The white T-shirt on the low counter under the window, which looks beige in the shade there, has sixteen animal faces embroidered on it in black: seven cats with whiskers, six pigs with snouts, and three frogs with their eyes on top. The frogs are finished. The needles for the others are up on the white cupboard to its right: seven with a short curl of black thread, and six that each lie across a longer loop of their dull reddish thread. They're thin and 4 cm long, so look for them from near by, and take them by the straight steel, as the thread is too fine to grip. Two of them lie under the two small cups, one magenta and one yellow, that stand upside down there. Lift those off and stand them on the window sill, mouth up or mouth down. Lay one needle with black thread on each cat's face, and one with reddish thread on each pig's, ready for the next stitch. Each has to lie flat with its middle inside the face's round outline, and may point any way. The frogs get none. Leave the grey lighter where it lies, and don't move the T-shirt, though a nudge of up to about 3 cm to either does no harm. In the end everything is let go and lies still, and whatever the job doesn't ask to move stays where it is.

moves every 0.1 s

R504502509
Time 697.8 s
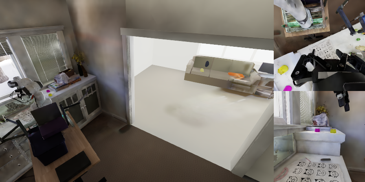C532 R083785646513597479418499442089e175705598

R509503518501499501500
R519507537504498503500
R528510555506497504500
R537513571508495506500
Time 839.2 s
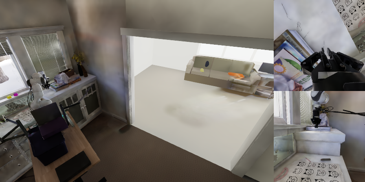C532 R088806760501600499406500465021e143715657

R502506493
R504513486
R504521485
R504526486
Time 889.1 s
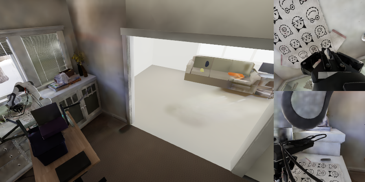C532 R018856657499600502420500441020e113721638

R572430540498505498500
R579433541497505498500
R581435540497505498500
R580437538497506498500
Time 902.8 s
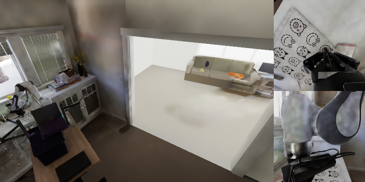C532 R033868642500600499403500475001e114719637

hold
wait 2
R501499500500500500520
R501498500500500500520
R501489500500497500522
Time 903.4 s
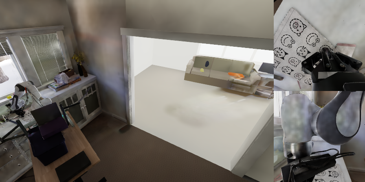C532 R033868642500600499403500475018e114719637

R501481501500495500512
R503463505500487500515
R505447508500480499512
R512434524500469498525
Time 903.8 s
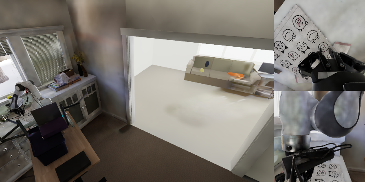C532 R031861644499600501407499463038e118717636

R518428538500461498516
R523430552499456498531
R527435559499453497522
R526446554498458497524
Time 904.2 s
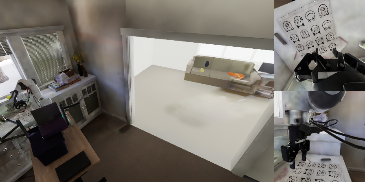C532 R034842661499600503430501429070e129710634

R523454545498464497515
R517466529497474498512
R513473517497481498505
R510481507496488498505
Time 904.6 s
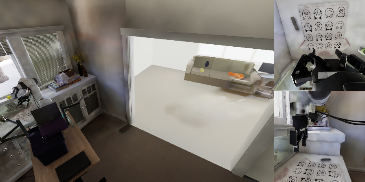C532 R038833674499600504450503413086e134708634

R508486501496492498500
R507490497496495498500
R507492494496496499500
R506493493496497499500
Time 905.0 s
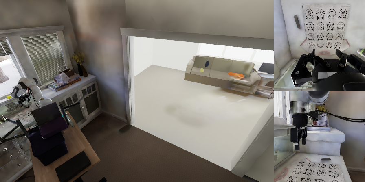C532 R038832676499600503454502411088e134708634

R506494493497498499500
R506494493497498499500
R506494493497498499500
R506494494497499499500
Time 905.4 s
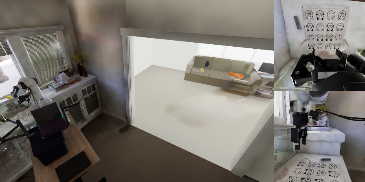C532 R038831675500600501455501411088e135708634

R505495496
R503497498
R502499499
hold
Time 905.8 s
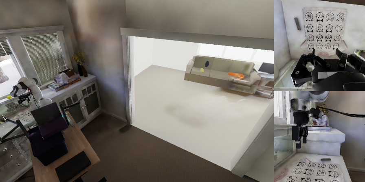C532 R039829674500600500455500411088e136707633

R501502500
R501502500
R500502500
hold
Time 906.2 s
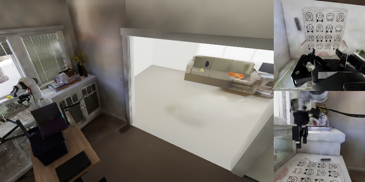C532 R040830674501600500455500411088e136707633

hold
hold
hold
hold
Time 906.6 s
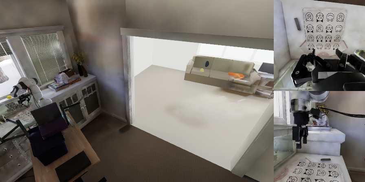C532 R040830674501600500455500411088e136707633

hold
hold
hold
hold
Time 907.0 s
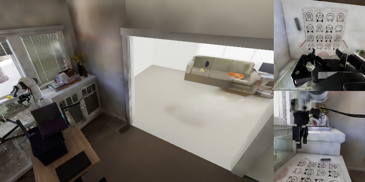C532 R040830674501600500455500411088e136707633

done
